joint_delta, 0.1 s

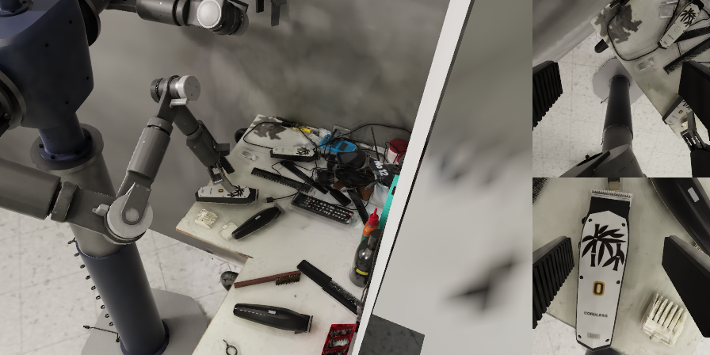R joints -28 101 21 -87 35 101 62, 435 50 104, 39 13 -91, 30 -96 -1, 61. L joints -5 104 55 80 84 -147 -157, 459 387 404, -1 -1 -100, 67 -74 0, 75. Camera 732 -804 1057, -16 67 -72, 97 23 0

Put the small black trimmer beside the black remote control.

R502498499505503497492502
